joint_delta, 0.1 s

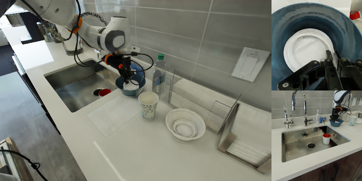R joints -3 36 6 -95 -5 131 11, 685 24 51, 0 0 -100, 10 100 0, 9. Camera 237 -467 497, 58 54 -62, 66 -75 -4

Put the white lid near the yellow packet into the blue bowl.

R498493502505504484498521
